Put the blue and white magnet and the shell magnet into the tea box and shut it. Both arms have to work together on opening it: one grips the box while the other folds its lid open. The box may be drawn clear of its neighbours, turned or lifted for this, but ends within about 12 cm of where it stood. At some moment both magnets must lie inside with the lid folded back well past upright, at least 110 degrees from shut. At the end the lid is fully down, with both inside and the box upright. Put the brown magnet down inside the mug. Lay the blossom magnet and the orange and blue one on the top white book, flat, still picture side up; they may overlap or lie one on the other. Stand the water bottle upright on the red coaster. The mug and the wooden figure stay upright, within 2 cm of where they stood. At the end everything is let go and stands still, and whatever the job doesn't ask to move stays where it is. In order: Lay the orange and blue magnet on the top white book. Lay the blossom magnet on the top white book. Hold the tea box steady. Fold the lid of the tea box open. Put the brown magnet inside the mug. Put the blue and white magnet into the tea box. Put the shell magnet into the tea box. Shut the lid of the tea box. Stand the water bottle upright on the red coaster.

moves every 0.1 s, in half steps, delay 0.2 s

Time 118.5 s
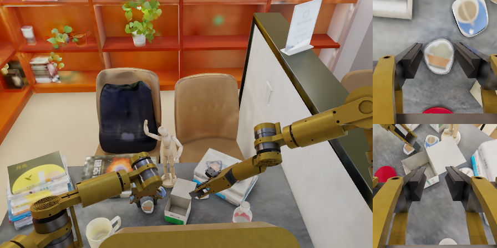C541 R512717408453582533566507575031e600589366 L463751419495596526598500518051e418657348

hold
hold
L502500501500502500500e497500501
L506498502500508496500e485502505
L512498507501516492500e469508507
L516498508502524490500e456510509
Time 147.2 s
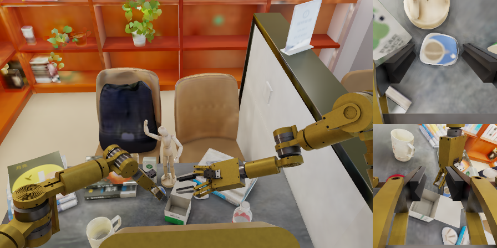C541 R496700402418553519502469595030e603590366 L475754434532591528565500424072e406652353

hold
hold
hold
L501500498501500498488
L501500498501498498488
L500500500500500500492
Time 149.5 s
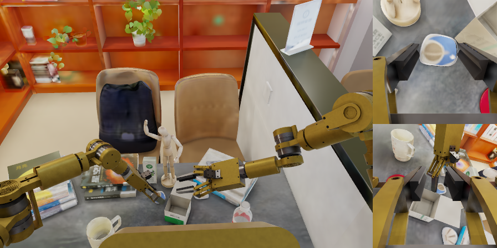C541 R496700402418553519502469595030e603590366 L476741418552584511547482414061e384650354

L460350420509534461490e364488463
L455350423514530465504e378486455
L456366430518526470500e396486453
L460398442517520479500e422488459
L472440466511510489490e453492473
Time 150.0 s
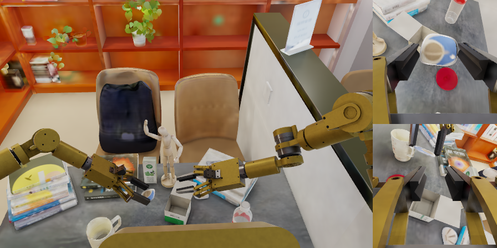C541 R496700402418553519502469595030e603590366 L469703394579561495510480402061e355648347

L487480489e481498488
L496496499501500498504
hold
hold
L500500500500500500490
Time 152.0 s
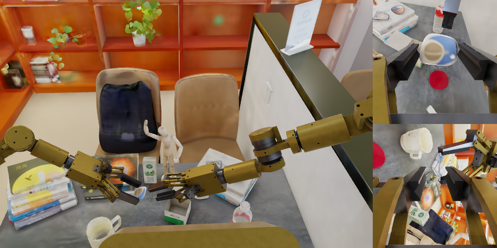C541 R477690386415552514450414513030e609596370 L465696390582557494504484401061e346647343

hold
L500500500500500500490
hold
L500500500500500500504
R489506502
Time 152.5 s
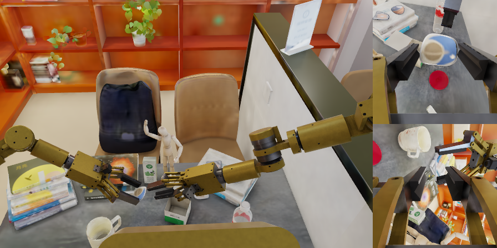C541 R476689387415551515450414512030e609597370 L465696390582557494504484401061e346647343

R479512505
R477516504 L500502500500500500490
R482516502
R483514500498500499493 L500500500500500500504
R480512501498500499493
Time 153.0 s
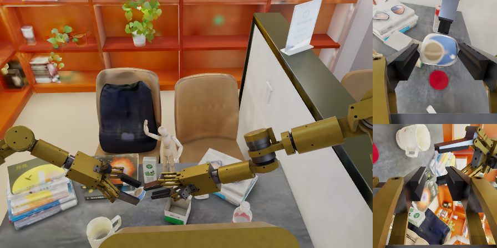C541 R473691388415551515450414512030e606599371 L465696390582557494504484401061e346647343

R482514502500500500495
R483514500
R487512501 L500500500500500500490
R492504499500498500476
R498502499500500500476 L500500500500500500504
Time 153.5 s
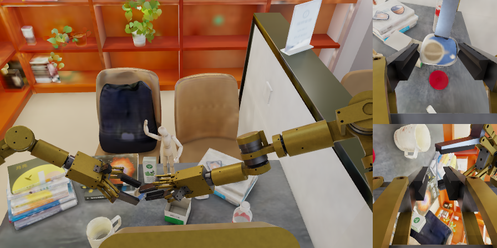C541 R468694389415551515451414513024e601601371 L465696390582557494504484401061e346647343

R500502500501500498488
L501500498500500500490
Re504504501
Re507508503 L500500500500500500504
Re507508503
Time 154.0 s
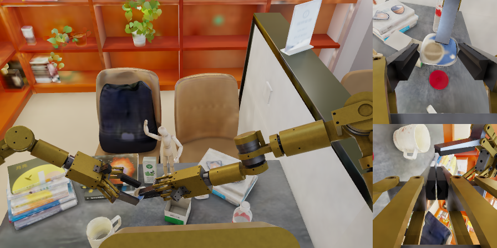C541 R467694389415551514450414512002e600601370 L465696390582557494504484401061e346647343

Re506506502
Re507506503 L500500500500500500514
Re507508503 L500500500500500500510
Re507508503 L500500500500500500506
Re507508503
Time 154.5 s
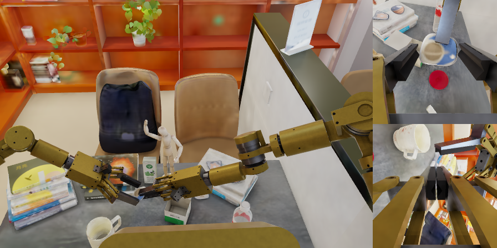C541 R467694389415551514450414513002e600601370 L465696390582557494504484401068e346647343

Re507508503
Re507508503
R506496500e514506503 L497498501
R511492500e520502503 L496498500
R511492498e520504503 L497498501
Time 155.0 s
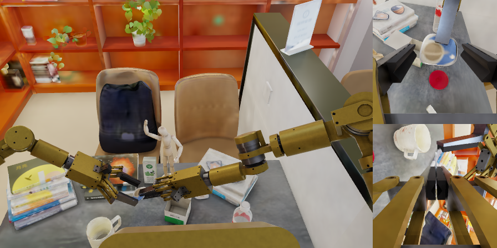C541 R468694388415551514450414512002e600601370 L465696390582557494504484401071e346647343

R511492500e519504505 L497498501
R509494499e518504505 L497498501
R507494498e516504504 L497498501
R508494501 L498498499
R508496501e514504503 L498498499
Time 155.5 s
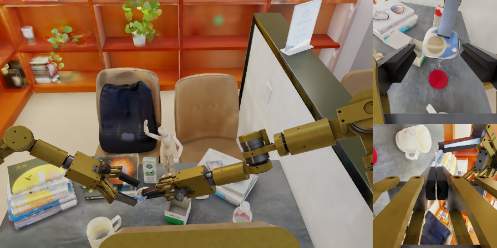C541 R470693388415551514450414512002e602600370 L465696389582557494504484401071e346647343

R506496500e514506503 L497498501
R504496500
R504496501e512504502 L498498499
R504496500
R504496500e512504502 L497498501
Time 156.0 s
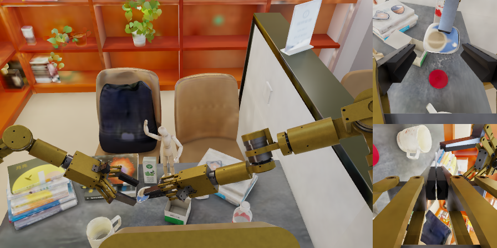C541 R472692388415551514450414512001e604599370 L464695390582557494504484401071e345647342

R504496501
R504496501e512504502
R504496500e512506502
R504496500e512506502 L497498501
R504498501e512506502
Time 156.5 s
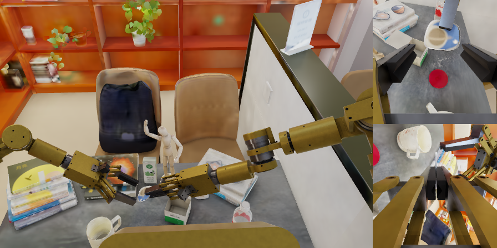C541 R473691387415551514450414512001e605598370 L464695389582557494504484401071e345647342

R504498501e512506502
R504496500e512504502 L498498499
R504496500e512504502
Re509506504
hold
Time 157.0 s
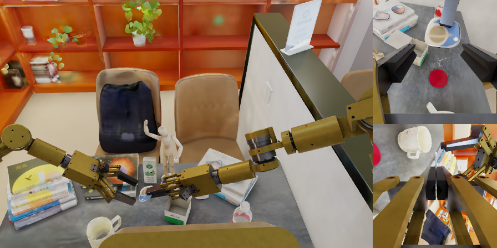C541 R474691387415551514450414512001e606598370 L463695389582557494504484401071e345647342

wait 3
R503504510500504500499e507512505
R507516531495514496499e503512503
R518530554489526489499e489504500
R530546572485534483499e481502499
R542558574479540481499e477504498
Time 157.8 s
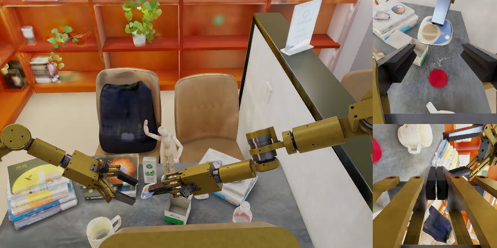C541 R476692392418554519449416519001e607599371 L463695389582557494504484401071e345647342

R556568565474544477499e473504498
R563570542471544476499e471502497
R566568517467542474499e469502497
R561562491466536476499e472504496
R552550475469530480499e474504496
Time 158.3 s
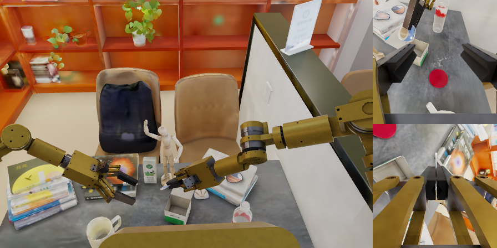C541 R493711409446578532450440562001e600600370 L463695389582557494504484401071e345647342

R542538465472522483499e478504496
R526524465476516489499e484502498
R515514478488510493499e490502498
R505506493e496502500
hold
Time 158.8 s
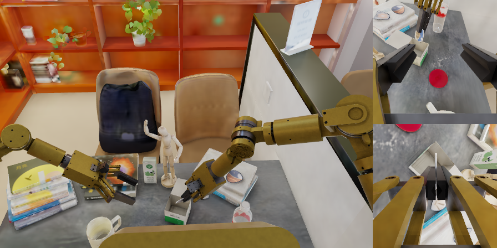C541 R503720402463590522457462582001e596600369 L463695389582557494504484401071e345647342

hold
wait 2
R496510500
R490520503
R488526504
R489528502
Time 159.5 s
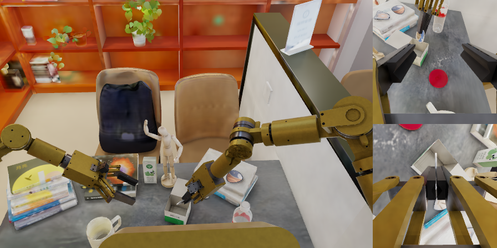C541 R503722402464591522458463583001e594602369 L463695389582557494504484401071e345647342

R489528502
R489528502
R490526503
R492526503e481512495
R490526505e481512495
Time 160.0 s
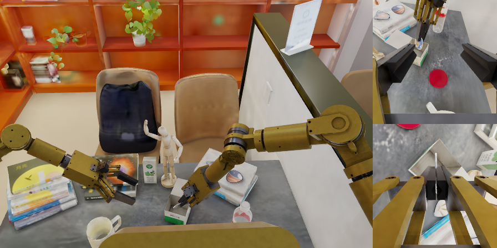C541 R499728403464591521458463583001e590608369 L463695389582557494504484401071e345647342

R492526505
R490528503
R490528503
R490524503
R493522502
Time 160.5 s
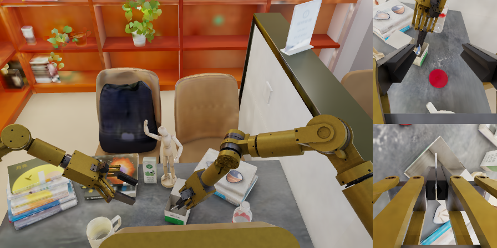C541 R497736405464591522457463583001e586613369 L463695389582557494504484401071e345647342

R493520502
R496512500498500499514
R498504499498500499514
R500500500500500500511e494490498
Re495488496
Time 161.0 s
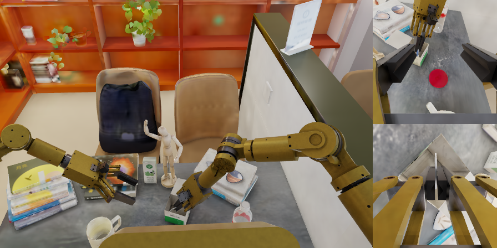C541 R495739406464591521457464583012e585617369 L463695389582557494504484401071e345647342

hold
hold
hold
R505490498
R508478495
